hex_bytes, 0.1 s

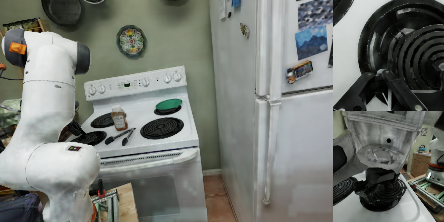R -549 439 880, 42 90 8, 37 -9 -92, 53. Camera 466, -6 38 92, 99 16 0

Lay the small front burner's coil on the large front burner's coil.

85D8D07A282E8217F1DAC
